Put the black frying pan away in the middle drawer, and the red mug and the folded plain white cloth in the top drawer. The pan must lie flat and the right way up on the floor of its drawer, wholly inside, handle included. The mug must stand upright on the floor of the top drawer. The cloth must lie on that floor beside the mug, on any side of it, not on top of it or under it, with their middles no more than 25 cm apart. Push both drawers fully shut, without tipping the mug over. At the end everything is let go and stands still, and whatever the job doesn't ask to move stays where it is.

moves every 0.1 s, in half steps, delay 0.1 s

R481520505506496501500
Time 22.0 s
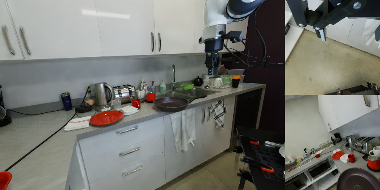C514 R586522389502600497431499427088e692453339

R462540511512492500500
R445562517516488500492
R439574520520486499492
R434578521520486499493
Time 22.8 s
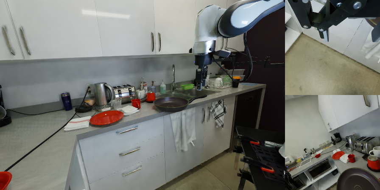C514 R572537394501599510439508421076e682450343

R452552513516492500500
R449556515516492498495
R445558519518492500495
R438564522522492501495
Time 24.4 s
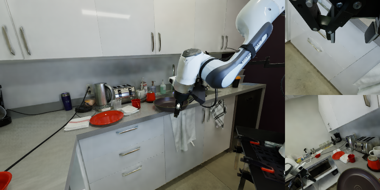C514 R543572403493590543459537417058e647452361

R438554524514490502500
R436560523514490502492
R434562527516488502492
R427568530520484503493
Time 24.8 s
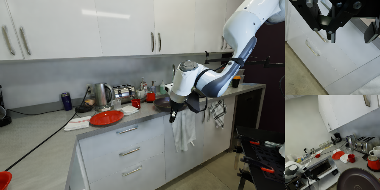C514 R536581407489586550465544417053e638456367

R438556524516488502500
R438562526516486502500
R435562529518484502500
R431568533522482503500
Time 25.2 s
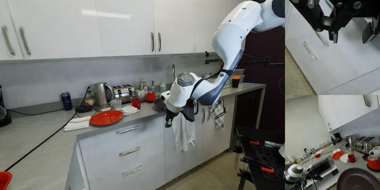C514 R530590410485581556472551419050e628461372

R442558526518486502500
R440562528518484502494
R437564532520482503494
R432568537524480503495
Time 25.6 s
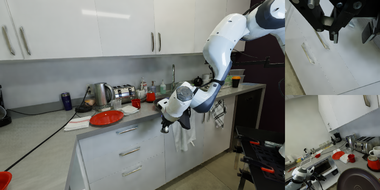C514 R524599413480577561479557421049e621467375

R443558530518484502500
R443562532520484503500
R440562536522480503500
R438568540526478504500
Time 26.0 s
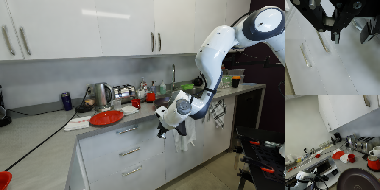C514 R517609418473571565488564425044e612477377

R449554533520484503500
R449560533520482501500
R444560537522480501500
R440568542526476504500
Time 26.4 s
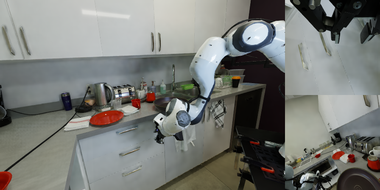C514 R512619422466565568496571430044e605486379

R439576544526474504500
R439582546526472502500
R441580544526474502500
R441580546526472502500
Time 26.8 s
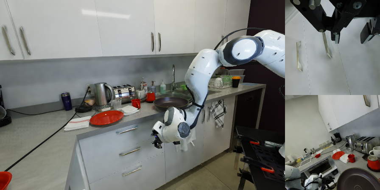C514 R506629428457558569506578438044e599497381

R439580546526470504500
R442576542524472503500
R443578545524470503500
R443580545526470502500
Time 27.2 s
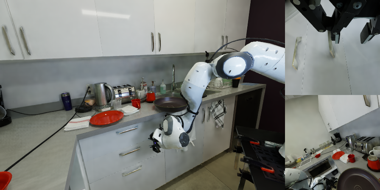C514 R501641435447551568515585449044e595510382

R444574543524470501500
R446574541524472503500
R447568535522474503500
R451562532518476502500
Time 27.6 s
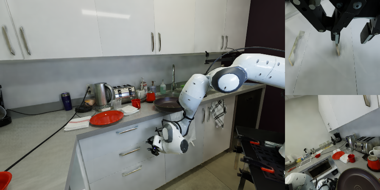C514 R496652441438544565523589461044e593524384

R456552528516480504500
R463538521512484504500
R469532518508486503500e500570484
R471526516506488503500e500562482
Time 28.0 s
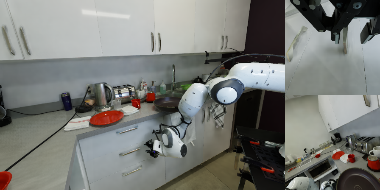C514 R492659444433539562527592471044e593536384

R472522512506488503500
R471520504506488503500
R475520503504488503500
R479522505504490503500
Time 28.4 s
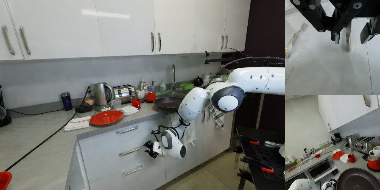C514 R490662447430537561528593475044e593542383

R481520507504490501500e504552484
R481516505502492502500e503544480
R482510500500494502500
R483506494
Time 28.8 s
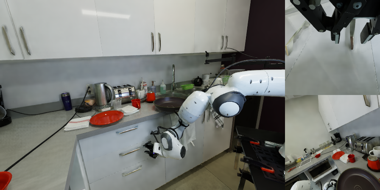C514 R490665449428536559529593478044e594547382

R487504494
R490502497
R492502499
R494502499
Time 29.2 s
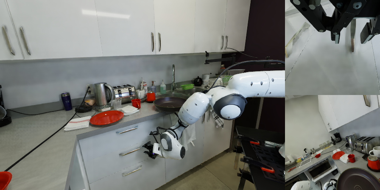C514 R488665448427536558529593478044e594549381

R496502499
hold
hold
hold
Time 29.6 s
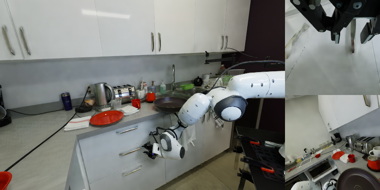C514 R487665448427536558528593478044e594550381

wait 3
R494498503
R485498506
R477498509
R474500513
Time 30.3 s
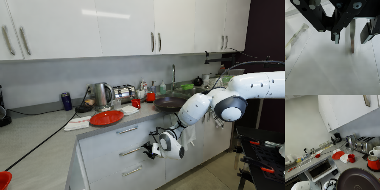C514 R486665448427536558528593477044e594551381

R480502513
R484504516
R484504516
R484504516
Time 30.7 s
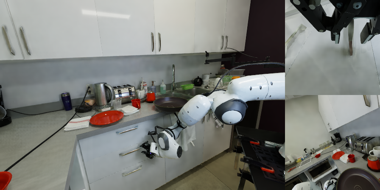C514 R483665448427536557527593476044e596555381

R484502516
R486502516
R490502515
R492502515
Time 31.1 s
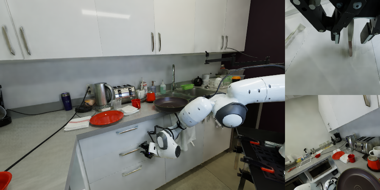C514 R481665449427536557528593476044e598559382

R496502514
R498500514
R500500512
R502498512
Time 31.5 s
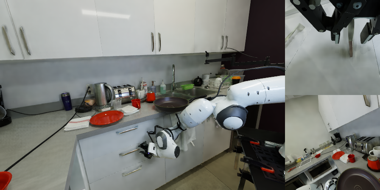C514 R480665449426536557527593476044e600562383

R502498512
R502498512
R503500508
R501502504
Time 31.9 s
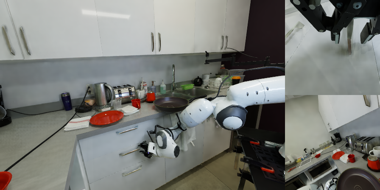C514 R480665450427536558528593477044e600563384

hold
R499502496
R499500496
hold
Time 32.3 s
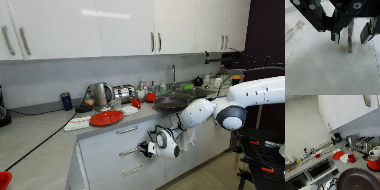C514 R480665451427536558528593478044e601564384

hold
hold
R500498498500498500460
R500498498500498500460
R500498498500498500460
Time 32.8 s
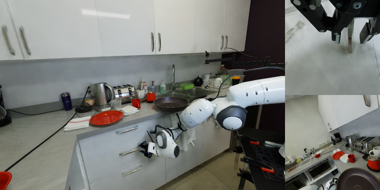C514 R480665451427536558528593478037e601564384

R501498496500498500469
R501498494500498500478
R503498494500500500487
R506500487500500500491
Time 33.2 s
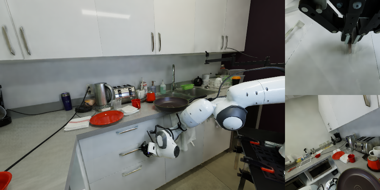C514 R480665450427536558528593478010e601564384

R509500481500500500491
R520500458500500500491
R529500437
R538500412
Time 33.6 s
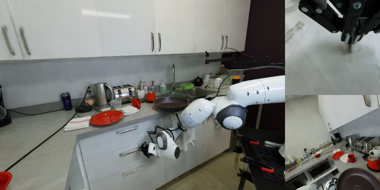C514 R480665449427534559527594479010e599561382

R547500393
R552500384497496494491
R556500374497496494491
R558500371495496493491
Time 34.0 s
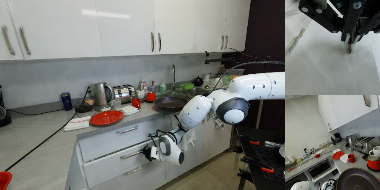C514 R484665440427533560525594479010e593550377

R559498367495496493491
R561498365497496494491
R561498365497498495491
R559498367497498495491
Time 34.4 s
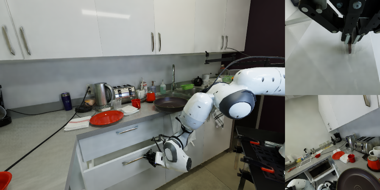C514 R490665427427533559526594479010e589541369

R559498367497498495491
R559498369497498495491
R558498371497498495491
R558498371497498495491
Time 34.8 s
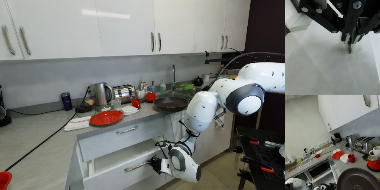C514 R497665413427533560526594480010e588535361

R556498371497498495491
R556498373497498495491
R556498373497496495491
R556498373496496497491
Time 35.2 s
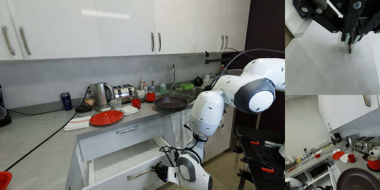C514 R503665399427534560527594480010e587530354

R556498374496496497491
R556498374496496497491
R556498374
R556498374
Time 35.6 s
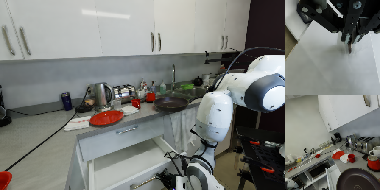C514 R509665387427534559527594479010e587528348

R554496376
R550496384
R545496397
R539496410
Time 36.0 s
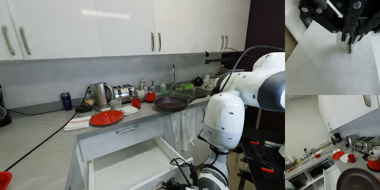C514 R515665372427534559526594479010e588526342

R530496429
R524496441
R521496448
R521496450
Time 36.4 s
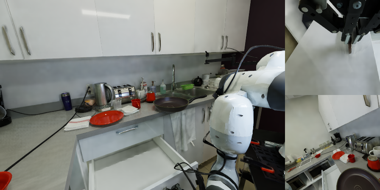C514 R519665365427534559527594479010e589525338

R521496452
R521496450
R521496450
R521496450
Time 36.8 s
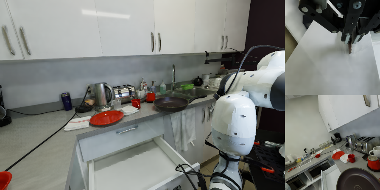C514 R520665362426534559526594478010e589525337

R518496454
R516496460
R515496464
R513496467
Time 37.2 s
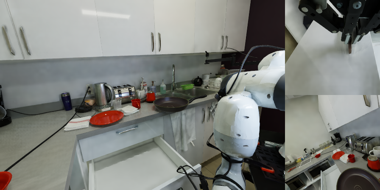C514 R521665360426534559526594478010e589525336

R512496469
R512496471
R512496469
R510496471
R510496475
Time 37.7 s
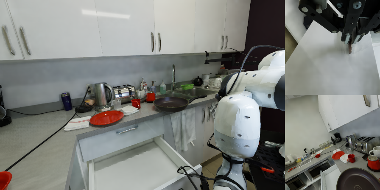C514 R521665359426534558526594478010e589525336

R507496479
R506496483
R504496486
R503496490
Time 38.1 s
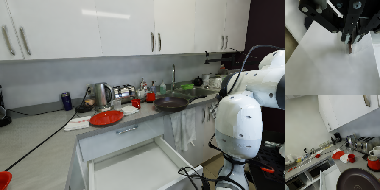C514 R522665357426535558527594478010e590524335

R501496494
R498496498
R498496502
R497496504
